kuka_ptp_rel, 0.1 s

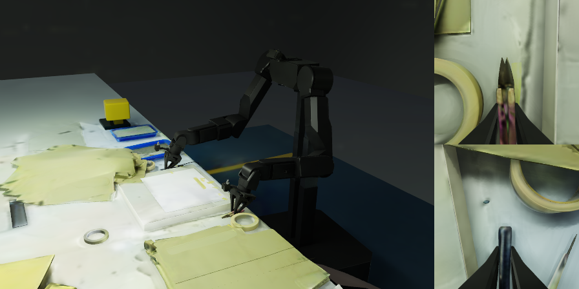R joints -34 -1 16 -55 -9 -17 62, 588 -143 15, 44 -2 -90, -7 -100 -1, 14. L joints 8 -22 -1 86 21 9 -69, 437 361 14, 43 8 -90, 16 -99 0, 19. Camera 1006 1677 819, -33 -88 -34, -94 35 0

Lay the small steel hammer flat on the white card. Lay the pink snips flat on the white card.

R: PTP_REL {A1 0.64, A2 0.42, A3 0.38, A4 -3.69, A5 0.48, A6 0.17, A7 2.57}
R: GRIP(0.0)
L: PTP_REL {A1 -0.09, A2 -0.19, A3 0.26, A4 2.73, A5 -0.26, A6 1.59, A7 -2.52}
L: GRIP(6.4)
